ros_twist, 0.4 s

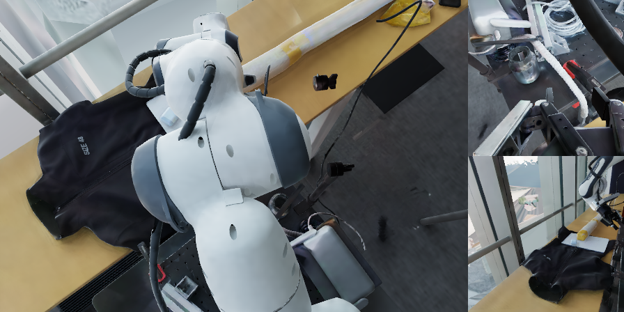R 376 -179 166, -75 29 -60, 45 88 -14, 51. Camera 142 6 1091, 25 -18 -95, -58 -81 0

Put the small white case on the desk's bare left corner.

twist: {linear: {x: 0.206, y: 0.045, z: -0.033}, angular: {x: -0.57, y: -0.66, z: -0.58}}
gripper: {position: 0.069}
